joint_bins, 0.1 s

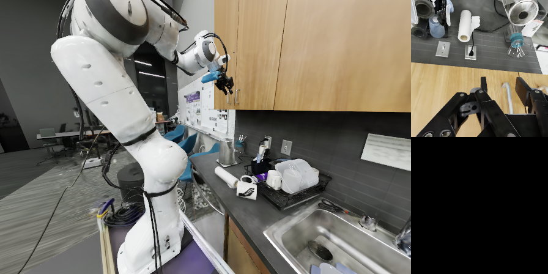R joints -1 -26 13 -117 -10 128 26, 551 104 619, 63 -10 -77, 17 99 1, 45. Camera -130 -362 528, 68 69 -25, 71 -70 -2

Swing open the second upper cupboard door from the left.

125 130 133 132 122 133 134 131
